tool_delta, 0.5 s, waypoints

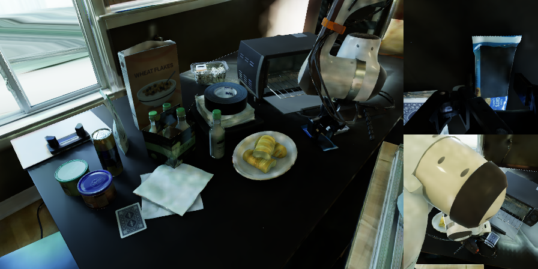R 379 530 671, -3 99 10, -96 -1 -27, 55. Camera 545, -3 59 80, 100 4 0

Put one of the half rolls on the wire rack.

R498567407505499535523
